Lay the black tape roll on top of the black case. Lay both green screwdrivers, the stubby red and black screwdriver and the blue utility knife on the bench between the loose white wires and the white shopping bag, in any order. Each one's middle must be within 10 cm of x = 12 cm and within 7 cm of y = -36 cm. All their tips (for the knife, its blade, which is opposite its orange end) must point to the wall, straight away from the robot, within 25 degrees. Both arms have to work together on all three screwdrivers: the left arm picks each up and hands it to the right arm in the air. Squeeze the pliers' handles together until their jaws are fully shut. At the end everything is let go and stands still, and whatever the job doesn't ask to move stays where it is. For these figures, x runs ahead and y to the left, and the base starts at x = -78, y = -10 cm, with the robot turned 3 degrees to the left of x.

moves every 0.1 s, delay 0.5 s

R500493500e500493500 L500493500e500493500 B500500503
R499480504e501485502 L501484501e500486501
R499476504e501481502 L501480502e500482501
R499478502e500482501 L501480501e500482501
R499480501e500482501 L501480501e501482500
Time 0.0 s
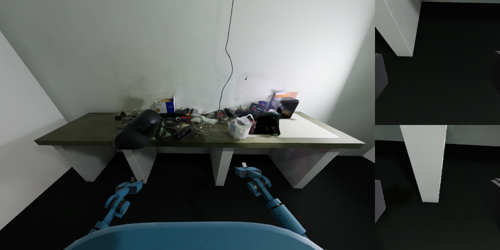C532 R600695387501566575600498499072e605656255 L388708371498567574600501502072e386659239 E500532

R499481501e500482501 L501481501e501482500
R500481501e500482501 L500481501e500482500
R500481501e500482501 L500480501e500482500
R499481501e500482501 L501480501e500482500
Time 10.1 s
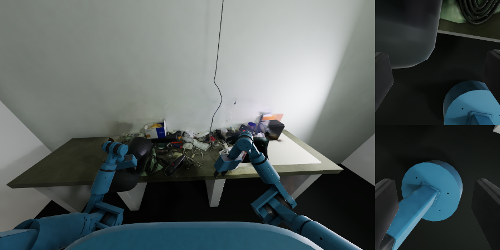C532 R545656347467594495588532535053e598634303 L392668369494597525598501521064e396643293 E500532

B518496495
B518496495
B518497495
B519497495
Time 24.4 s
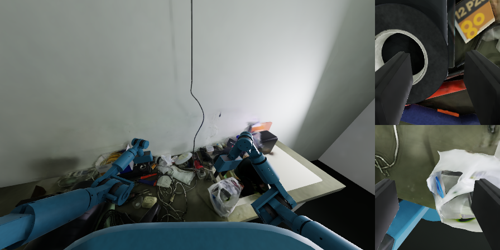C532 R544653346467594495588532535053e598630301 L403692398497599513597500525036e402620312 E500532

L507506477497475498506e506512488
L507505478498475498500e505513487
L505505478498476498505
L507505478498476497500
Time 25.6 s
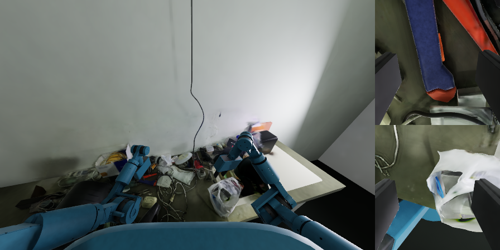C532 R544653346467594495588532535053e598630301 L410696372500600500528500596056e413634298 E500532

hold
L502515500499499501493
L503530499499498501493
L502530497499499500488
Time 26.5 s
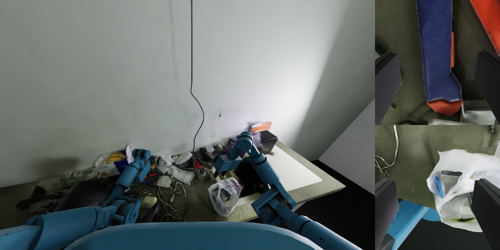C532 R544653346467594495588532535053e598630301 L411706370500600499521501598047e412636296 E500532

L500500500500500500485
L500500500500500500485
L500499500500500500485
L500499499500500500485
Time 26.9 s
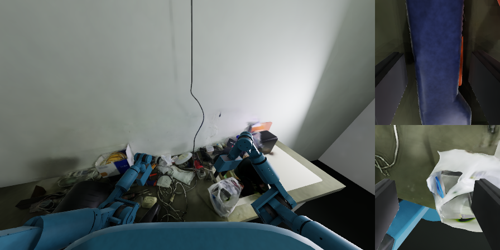C532 R544653346467594495588532535053e598630301 L412712370500600499521501598040e410637295 E500532

L500499500500500500485
L500500500500500500493
L500500500500500500493
L500499500500500500493
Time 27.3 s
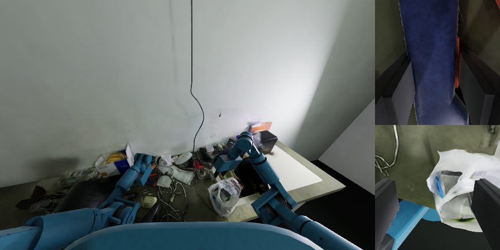C532 R544653346467594495588532535053e598630301 L412712370500600500521500598028e410637295 E500532

hold
hold
hold
L500486500
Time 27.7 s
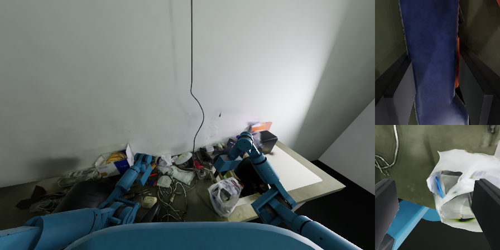C532 R544653346467594495588532535053e598630301 L412712370500600500520500598028e410637295 E500532

L500472500
L508471497500502500490
L515472493500504500490
L528476485501508499490e503507491
L539481478501511498490e504511486
L546484473500514498490
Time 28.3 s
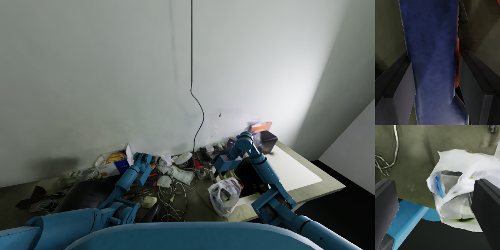C532 R544653346467594495588532535053e598630301 L411707369500600499520501598028e410637295 E500532

L548486472500515498490
L551490470501517498490
L551494470501518498490e505508487
L552497469500519498490e499507491
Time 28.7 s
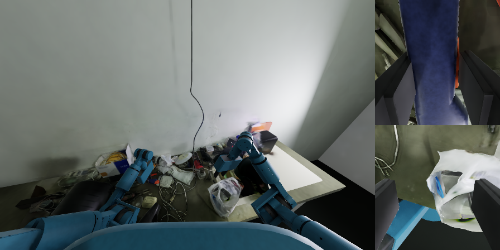C532 R544653346467594495588532535053e598630301 L422697363501600500531500595028e414639292 E500532

L550499470501521498490
L550500470501521498490
L553499468501521498490
L552499469501521497490e503499501
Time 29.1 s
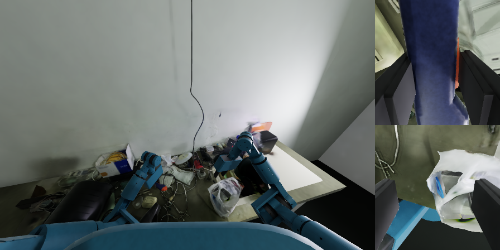C532 R544653346467594495588532535053e598630301 L445692351504600500554498584028e420643285 E500532

L552500469500521497490e501496507
L547501471501519499490
L547501471501517499490
L542503473500513499490
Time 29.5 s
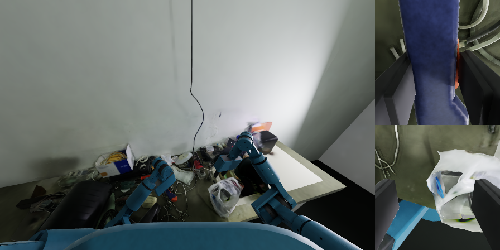C532 R544653346467594495588532535053e598630301 L466692338507600499578495563028e423645282 E500532

L536504477500510498490e514496499
L529504481500508499490e510496500
L522503486500506500490
L512500493500503499490
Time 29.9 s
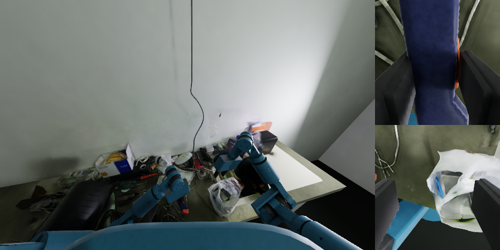C532 R544653346467594495588532535053e598630301 L488692325509600497592492537028e428644281 E500532

L502499498
hold
hold
hold
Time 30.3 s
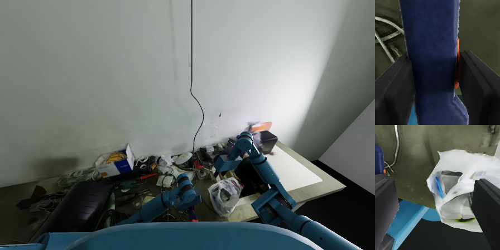C532 R544653346467594495588532535053e598630301 L501694317510599496596491525028e434643280 E500532

L503511500
L505523499
L504527498
L503528498
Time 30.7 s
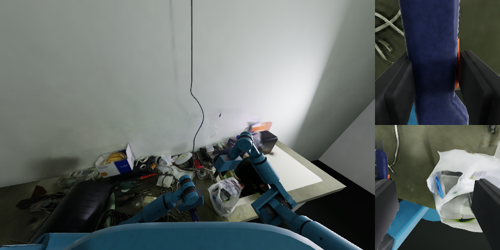C532 R544653346467594495588532535053e598630301 L502694316511599496596490525028e435643279 E500532

L502523498
L500519499
L500514500e503502492
L499510499e504502492
L501505498500500500514
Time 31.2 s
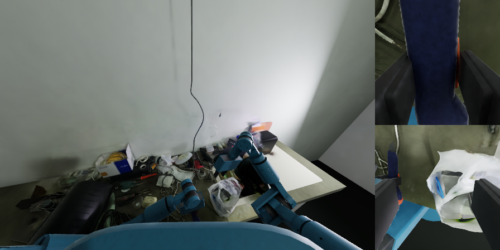C532 R544653346467594495588532535053e598630301 L505705316512599496596489525028e435644278 E500532

L500501500500500500512
L500499500500500500505
hold
hold
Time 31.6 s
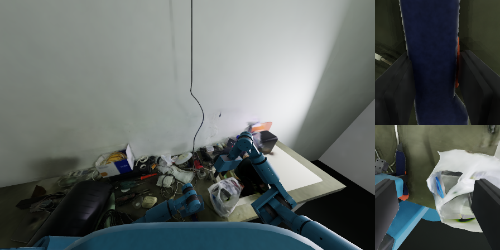C532 R544653346467594495588532535053e598630301 L504712315511599496596490524028e435645276 E500532

hold
hold
hold
hold
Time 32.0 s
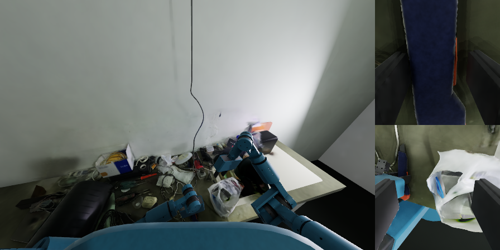C532 R544653346467594495588532535053e598630301 L504713315511599496596490524040e435645275 E500532

hold
L500486500
L500472500
L492465503500503500500
L485461505500505499500
L469465509501510498500
L453470511501514499500
L446476513501515499500
L444479513501516498500
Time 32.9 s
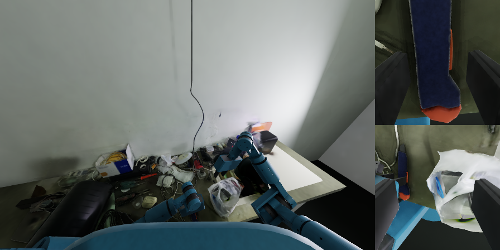C532 R544653346467594495588532535053e598630301 L503703315511599496597490522040e433645277 E500532

L442486514501517499500
L440492514501517499500
L438496514500517499500e452498505
L437499514500517500500e452496502
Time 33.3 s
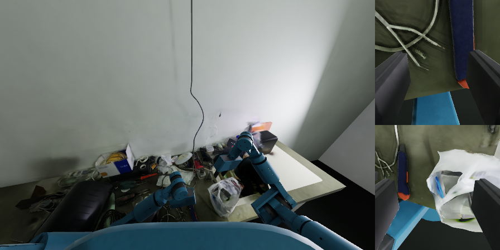C532 R544653346467594495588532535053e598630301 L486690319512599494599488503040e421645282 E500532

L438500514501517499500
L437499514501517499500
L436499514500517499500
L436500514500517499500
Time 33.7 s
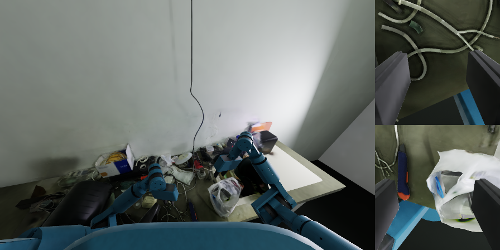C532 R544653346467594495588532535053e598630301 L460686324512599491596486475040e400644288 E500532

L437501514501517500500
L438502514501517500500
L439505512500517499500
L439509512500517499500
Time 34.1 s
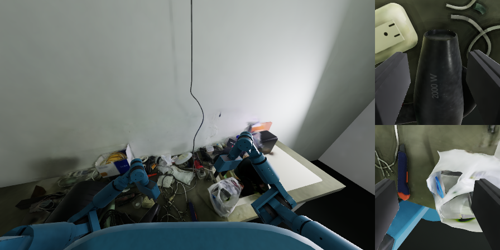C532 R544653346467594495588532535053e598630301 L434685330512599488585484449040e378639288 E500532

L440513512500516499504
L443516512500515499500
L449515510500513500500
L458513508500511500500
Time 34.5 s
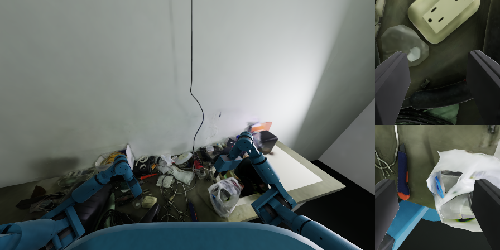C532 R544653346467594495588532535053e598630301 L408687335510598485566482427040e358630288 E500532

L467511507500509500500
L473508505500507500500
L486504502500504500500
L496500501
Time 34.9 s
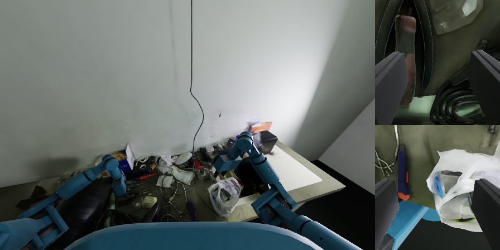C532 R544653346467594495588532535053e598630301 L385694340508598483547481414043e346623286 E500532

hold
hold
hold
hold
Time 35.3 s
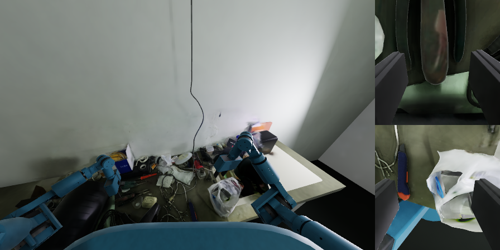C532 R544653346467594495588532535053e598630301 L373698342506598482537481409043e342620285 E500532

L500514497
L500528494
L501529493500499500496
L501525494
L501519495
L501514496
L501507498499500500460
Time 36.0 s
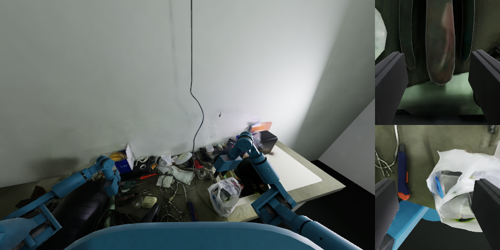C532 R544653346467594495588532535053e598630301 L373703342506598483537482409043e343621284 E500532

L501505497499501500460
L501498499500500500470
L500500500500500500471
L500500500500500500471
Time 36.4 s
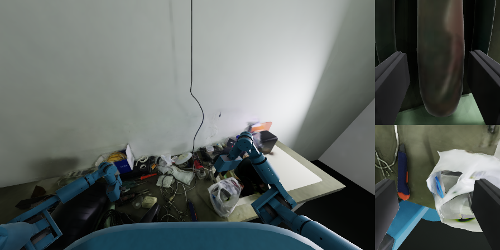C532 R544653346467594495588532535053e598630302 L373711340507598483538482409040e344624282 E500532

L501502500
hold
hold
hold
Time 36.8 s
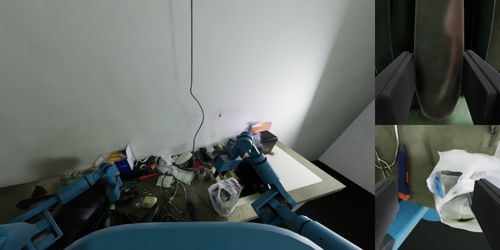C532 R544653346467594495588532535053e598630302 L373711340506598483538481409030e345625282 E500532

L500500500500500500514
hold
hold
L500499500500500500490
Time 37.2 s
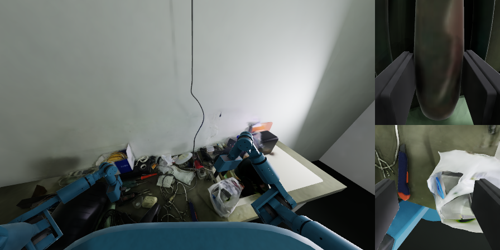C532 R544653346467594495588532535053e598630301 L373711340507598483538482409030e345625282 E500532

L500499500500500500490
L500499500500500500495
hold
hold
hold
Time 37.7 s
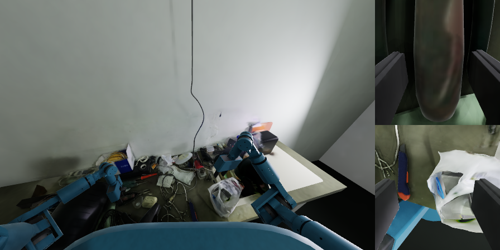C532 R544653346467594495588532535053e598630301 L373711340507598483538481409038e345625282 E500532

L500501500
L500503500
L500502499500500500466
L500500499500500500466
L500499500500500500471
L500499500500500500471
L500500500500500500471
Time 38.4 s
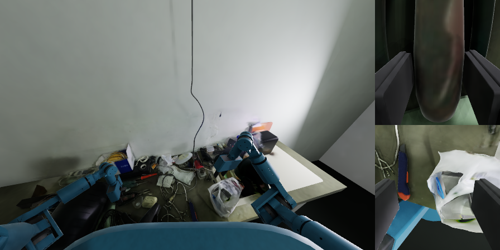C532 R544653346467594495588532535053e598630301 L373712340507598483538482409034e345625282 E500532

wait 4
L499485502
L498470505
L506466506499498499490
L515468504498497498490
L531470500497494496490
Re507497502 L545471497496491494490
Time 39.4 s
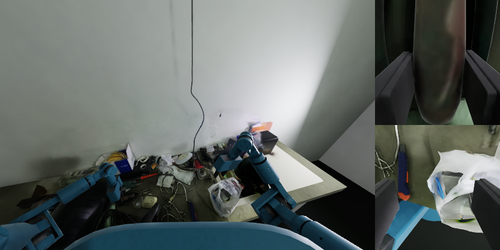C532 R544653346467594495588532535053e598630301 L374711339507598482538481409030e344624283 E500532

Re508497502 L553472496494490493490
L557473496493489492490
R484503500499505505500 L561476497493487491490
R469507501499509510500 L562480497492485490490
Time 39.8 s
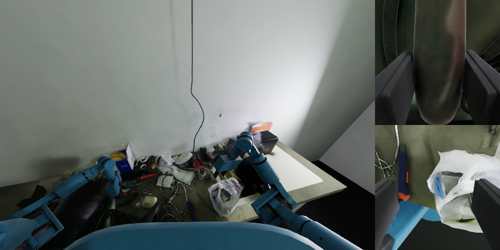C532 R544653346467594495588532535053e598630302 L380697340511597479543477413030e345622286 E500532

R458512500498513513500 L563484498490484489490
R449514500498516515500 L564487498490483489490
R441515499498517517500 L564489498490483489490
R436517499497519519500e483523463 L565490497489483487490
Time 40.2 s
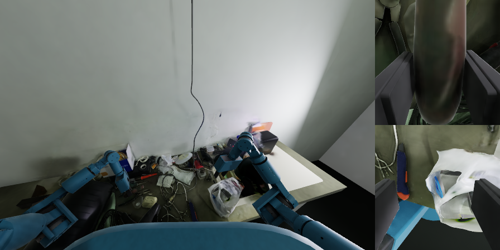C532 R542653347465594496588535531053e598632300 L405686338526593473555462425030e354625291 E500532

R437516499497518520506e486521461 L562490498490483488490
R439517499497518519506 L560491498490484489490e536522487
R446516497497516516500 L553494497493488492490e534518489
R452513496497513514500e489510469 L547497497495491494490
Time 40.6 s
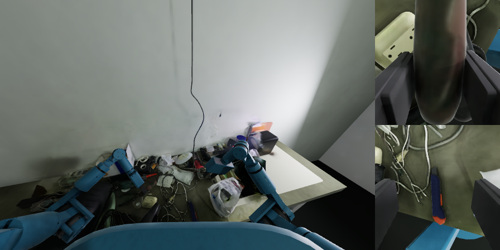C532 R521659348445583506583554510053e590640289 L432679337549582470564443448030e366631292 E500532

R463509498498510512500e501506482 L535499498496495496490
R472507498499507508500 L528501498498497498490
R485504498499504504500 L515501499
R495500497e505500500 L503500499
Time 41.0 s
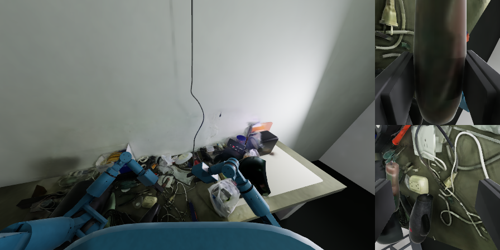C532 R496666349428566522565575486058e581648273 L458676337568568473563427473030e379639289 E500532

Re508500503
hold
hold
hold
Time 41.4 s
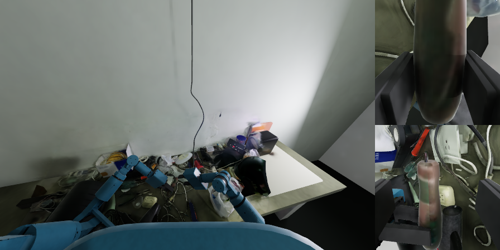C532 R483669348423557529553582478058e577650265 L470676336572565475561424479030e387642287 E500532

hold
hold
hold
hold
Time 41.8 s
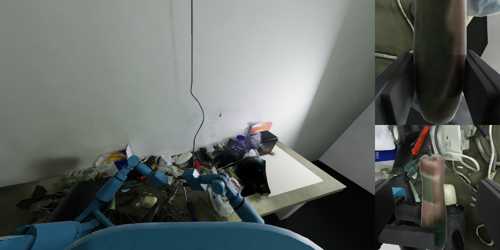C532 R483670348423557529553582477058e577650264 L470676336572565475561424479030e388643287 E500532

hold
R492505506502503499486
R484510510505507498486
R482511507504505499494e498498502
R485511505e509497514
R491510505
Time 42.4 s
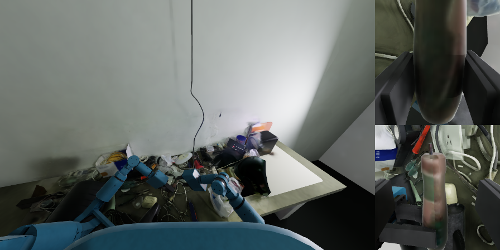C532 R483670348423557529553582477058e577650264 L470676336572565475561424479030e388643287 E500532

R492506504
R495502502500500500460e506497509
R499500501500500500460e508498508
R501501500500500499468
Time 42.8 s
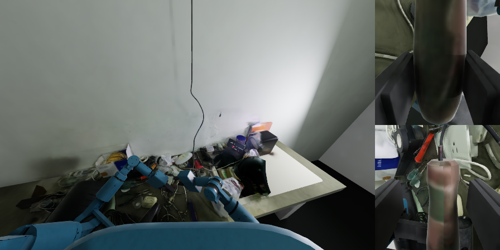C532 R477674352426557537552582478045e575650264 L470676336572565475561424479030e388643287 E500532

R500500500500500500476
R500499500500500500476
R500499500500500500476
hold
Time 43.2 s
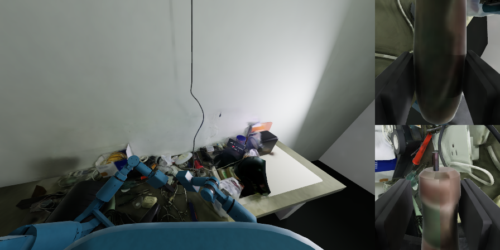C532 R474676353427557537553582478024e577649267 L470676336572565475561424479030e388643287 E500532

hold
hold
hold
L500499500500500500514
L500499500500500500512
L500500500500500500508
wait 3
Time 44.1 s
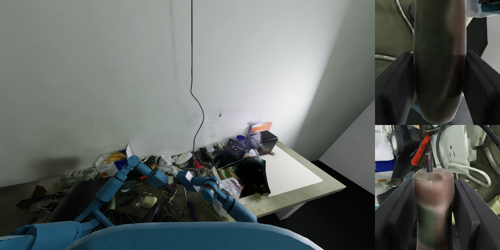C532 R474676353427557537553582478024e577649268 L470676336572565475561424479033e388643287 E500532

R507506498 L489490504
R514512496500499499490 L478481507
R518514495499496493490e522497515 L468487514504505503500
R519513496498493488490e522491528 L461496518507509507500
R522513499498490482490 L454509522510513511500
R525513499498488479490 L449521525514518513500
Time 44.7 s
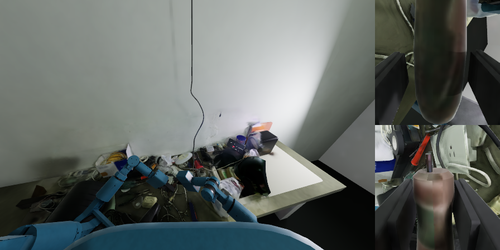C532 R475676353426556537552582478024e579648269 L469675336572565475561424479042e386641288 E500532

R526513499498487477490 L448524526515519515495
R527513500498486476490 L447523526515519516495
R527513500497486476490e495469541 L447523526514520515500
R526513499497487476490e490467537 L447524526514519515500
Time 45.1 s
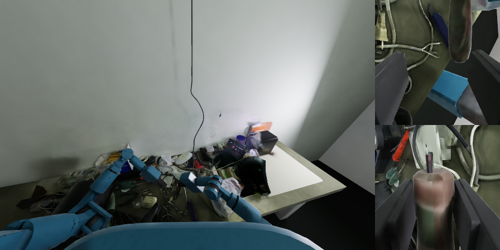C532 R484683350434570528568571481024e585646277 L452674343562573473564432463042e379634295 E500532

R526514499498486476490 L448523525514519515500
R525515499497486477490 L448523524514519514500
R516525500498490482490 L456520521512516512495
R506534501499493487490 L460518518510514511495
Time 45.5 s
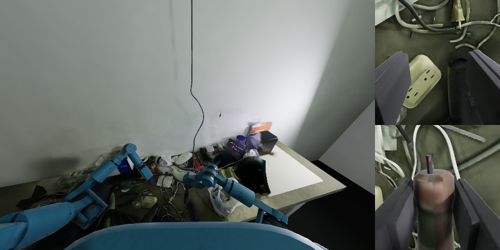C532 R496690349459590512591542496024e583636292 L429684354535591476559459431039e373625303 E500532

R503534499499495491490 L469514513508511509500
R501530499499497495490e480492498 L476511510507509507500
R499521499e488493500 L488506505503505503500
R502514499 L497501500
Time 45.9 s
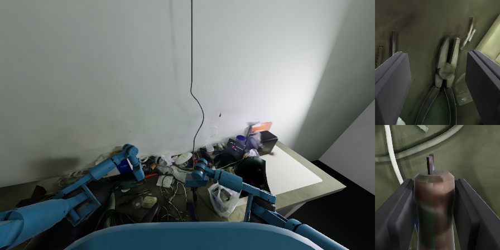C532 R507699349490599504599510513024e575626301 L408694366510599491543487411036e367621304 E500532

R500506500500500499514
R500502500500500499510 Le503503498
R499500500500500500505 Le503503498
hold
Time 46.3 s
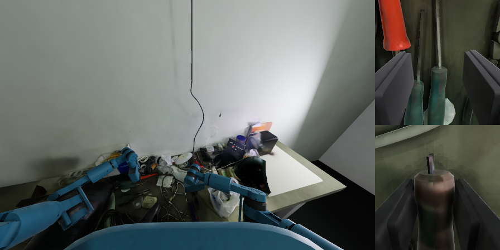C532 R507712348498600502598502518024e566623301 L397699370500600500531500405034e364620303 E500532

hold
hold
hold
hold
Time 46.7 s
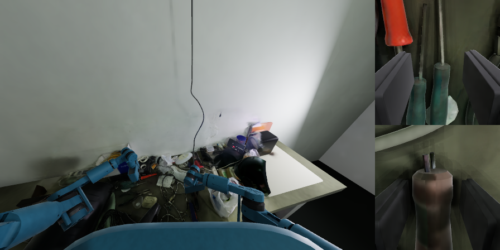C532 R507714349499600502598501518034e565622300 L397699370500600500531500405034e364621303 E500532

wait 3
R500488500 L498514497501497501482
R500477500 L496528495501495501482
R500465501 L498531494499497500491
R501456501 L499526497
R501462501 L500519499
R500471502e509487513 L500515499
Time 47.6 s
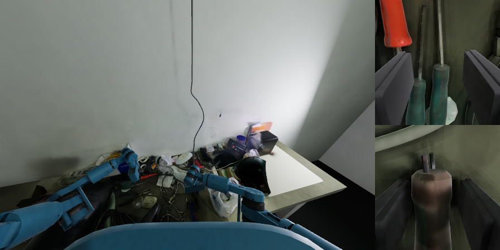C532 R507712347499600501598501519033e566622301 L397701370499600501533501406025e365622302 E500532

R500486502e505491509 L500507499500500500483
R501496502 L500501499500500500483
L500499500500500500495
hold
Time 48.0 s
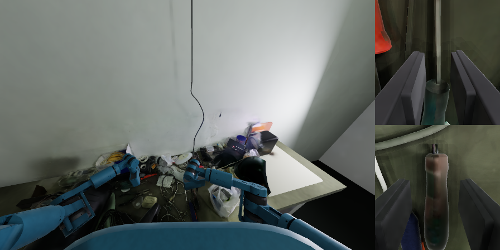C532 R507696348499600502598501519033e570619305 L396712369499600500536500407017e367625300 E500532

hold
hold
hold
hold
